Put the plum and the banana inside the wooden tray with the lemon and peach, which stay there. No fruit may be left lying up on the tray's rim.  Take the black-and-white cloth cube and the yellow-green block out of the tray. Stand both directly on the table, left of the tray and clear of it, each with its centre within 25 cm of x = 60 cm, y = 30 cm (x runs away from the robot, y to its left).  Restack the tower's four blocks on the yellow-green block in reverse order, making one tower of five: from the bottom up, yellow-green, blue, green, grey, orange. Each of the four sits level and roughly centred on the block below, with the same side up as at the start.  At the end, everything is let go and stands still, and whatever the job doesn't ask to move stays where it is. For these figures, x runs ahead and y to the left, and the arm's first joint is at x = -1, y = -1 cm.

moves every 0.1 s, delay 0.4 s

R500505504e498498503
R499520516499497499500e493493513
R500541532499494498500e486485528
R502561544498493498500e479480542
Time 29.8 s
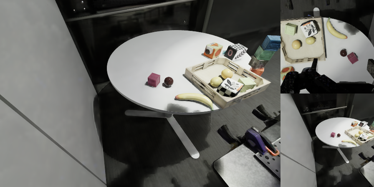C545 R577520344491599513404495472087e645464235

R506575545498491497500e476481550
R512586540498490496500e474484557
R517594533498489496500e473489562
R523596523498488497500e475495564
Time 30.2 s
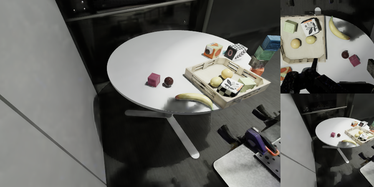C545 R577532353493599510406497466087e641461242

R526591513497489497500e477501562
R526581503498490497500e480506556
R523565497498491498500e484508546
R520548493499493499500e490508534
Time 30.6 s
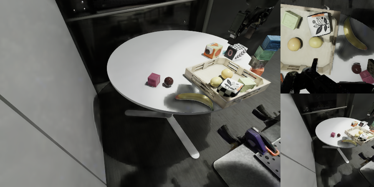C545 R583570367497600505413500452087e631455266

R512527496499495499500e494505519
R503508499e498502507
hold
hold
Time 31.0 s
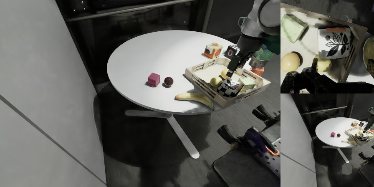C545 R594603367501600500420501439087e624457288

hold
hold
R502511500500499500500
R504521500500498500500
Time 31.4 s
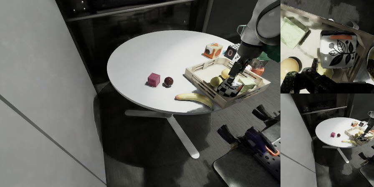C545 R596607366501600500422501437087e622459293

R503521501
R501516502
R499510502
R499513501
R499510502
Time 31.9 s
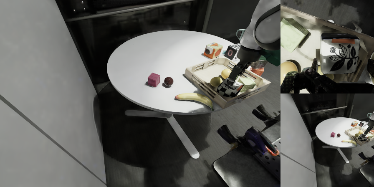C545 R597612366502600500423501436087e621460296

R499507501
R500506501
R500509501
R500509501
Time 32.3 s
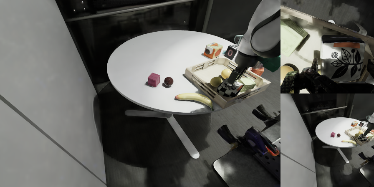C545 R597618366502600500423501436087e619462301

R499508502
R499507501
R499504501
R500502501
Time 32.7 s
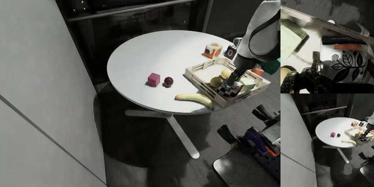C545 R597620366502600500423501436087e619463304

hold
hold
hold
R500501501500499500460
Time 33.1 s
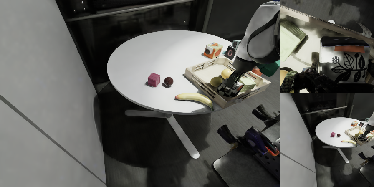C545 R597622366502600500423501436087e618464306

R500501501500499500460
R500501501500500500460
R500500500500500500460
R500489500500500500460
R500478500500500500460
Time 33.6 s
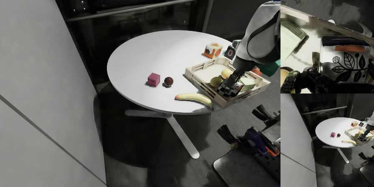C545 R597622366501600500424501435079e618464306

R500457499500500500460
R501445497
R502449497
R502461497
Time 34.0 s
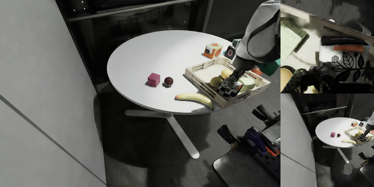C545 R597618367501600500424501435069e620462301

R501484499
R501496500
hold
hold
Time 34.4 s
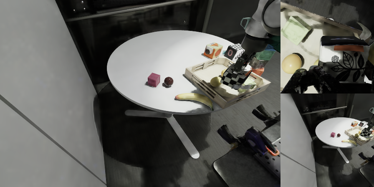C545 R597600366501600500424501435069e625457286

hold
hold
hold
hold
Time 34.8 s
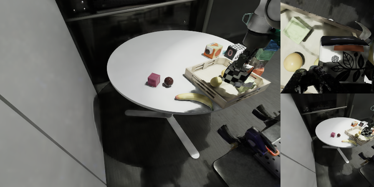C545 R597597366501600500424501435069e626456284

hold
hold
hold
R494499502500498500490e498500502
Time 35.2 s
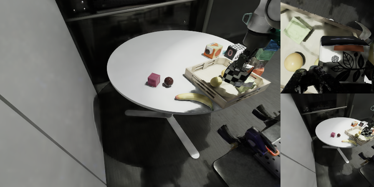C545 R597597367501600500424501435069e626456284

R479500510500492500490e493503512
R456501520500484500490e483507525
R434506526499479499490e473512538
R418510525499475499490e464518542
R406513519500472499490e458523539
R401517510500471500490e454528534
R402520500499472500490e453531529
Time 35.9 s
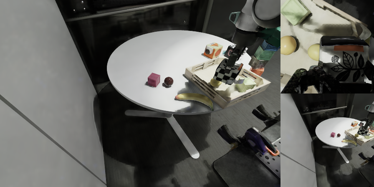C545 R585597372501600501436502423069e621458289

R409522491498474500490e454533521
R422520486499478500490e460530514
R442517486499484500490e470524508
R467510492499491500490e483515505
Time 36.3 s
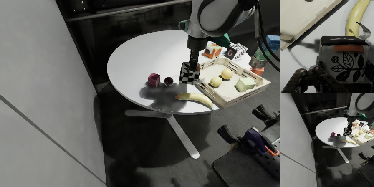C545 R545603377502600502475503403069e605467304

R489504499499497500490e495506503
hold
hold
hold
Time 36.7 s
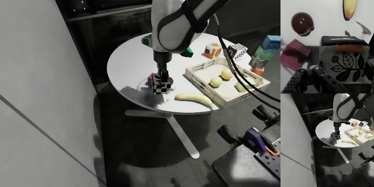C545 R514611371501600501505501400069e589478309

hold
hold
hold
hold
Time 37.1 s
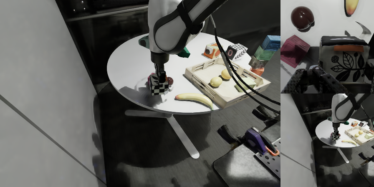C545 R513611372501600501505501400069e588480310

hold
R500510500
R500517500
R500520501
R499513502
R499505502
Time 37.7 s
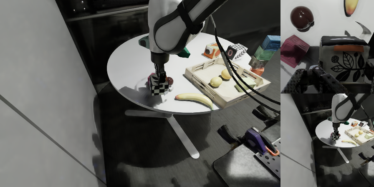C545 R514611372501600501505501400069e588480310

R500505501
R500507500
R500507501
R500506501
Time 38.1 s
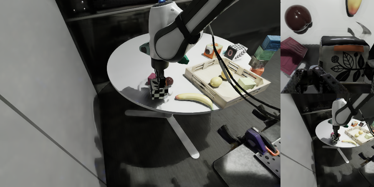C545 R514618372501600500505500400069e586483312

R500506501
R499507501
R499506502
R499502502
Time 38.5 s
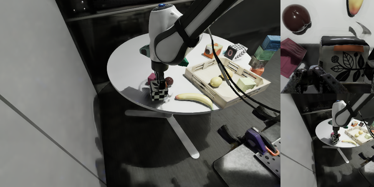C545 R514620372501600500505500400069e586484313

hold
hold
hold
hold
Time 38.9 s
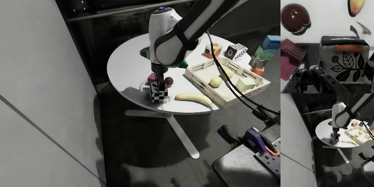C545 R514622372501600500505500400069e585485314

R500500500500500500517
R500500500500500500517
R500499500500500500517
R500498500500500500512
R501488500
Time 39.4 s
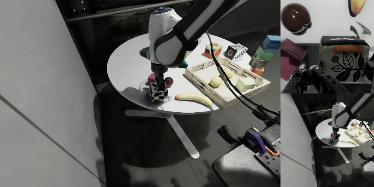C545 R513623372501600501505501400069e585486314

R501479499
R501468499
R502466498
R501480497
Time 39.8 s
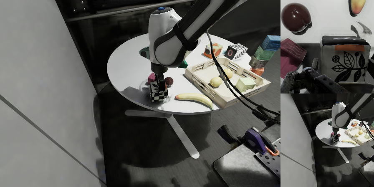C545 R513622372501600501505501400086e585485313

R501495497
R500504498
hold
hold
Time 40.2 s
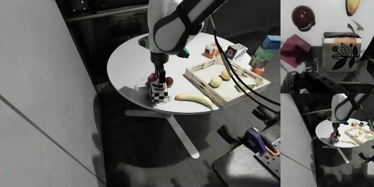C545 R513609372501600501505501400086e588480310

hold
hold
R510501516e503502506
R530504553e506510519
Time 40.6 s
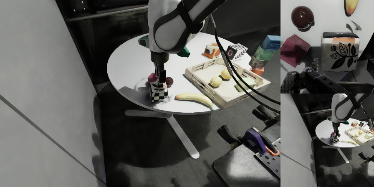C545 R513610372501600501505501400086e589479310

R549508583e509517531
R543509570e507517528
R513505525e502508511
R493499496
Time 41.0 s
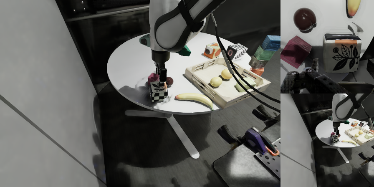C545 R517610377501600501505501400086e590480311

R495498495
R504500503
R503500502
hold
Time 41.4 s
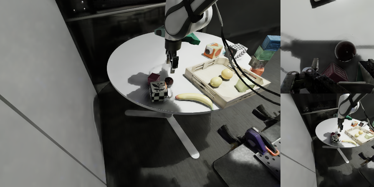C545 R530612398500600500506500400086e593485320

hold
hold
hold
hold
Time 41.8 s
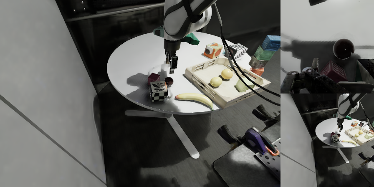C545 R530612398501600500505500400086e592485320

hold
R500507497500495500500
R500514494500490500500
R500519492500488501500
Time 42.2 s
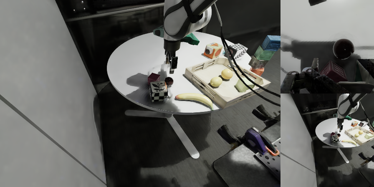C545 R530612398501600501505500400086e592485320

R500519494500488501500
R500519497500494501500
R499519500
R499518501
R499510502
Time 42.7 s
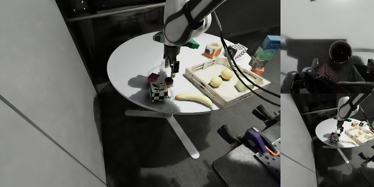C545 R530618395501600501520500402086e592486321

R499507502
R499507502
R499510501
R499510502
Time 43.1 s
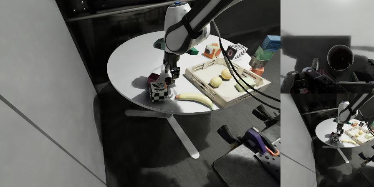C545 R531625394500600501523500403086e591489323

R499508501
R499508501
R499508501
R499505502
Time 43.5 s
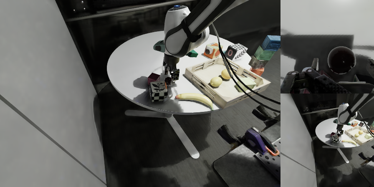C545 R531628394500600500523500403086e590491324

R499502502
hold
hold
hold
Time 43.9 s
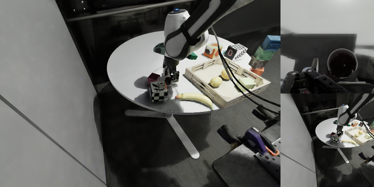C545 R531630394500600500523500403086e590492324

R500501501500500500460
R499501501500500500460
R499501500500500500460
R500500500500500500460
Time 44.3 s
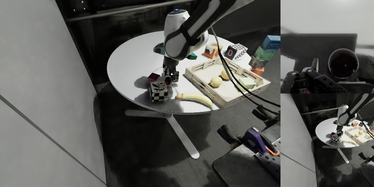C545 R530630394500600501523501403086e589493325

R500500500500500500460
R500500500500500500460
R500500499500500500460
R500500499500500500460
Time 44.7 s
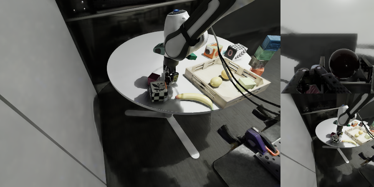C545 R530631395500600501523501403060e589493325

R500489499500500500460
R500478499500500500460
R508457503500503499490
R516447507500507500490
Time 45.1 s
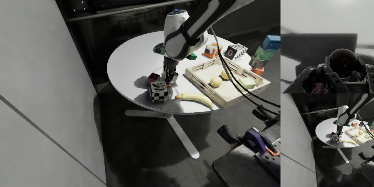C545 R530631395500600501523501403047e590492324

R512466505500505500490
R504492500
R497509497
R498503501
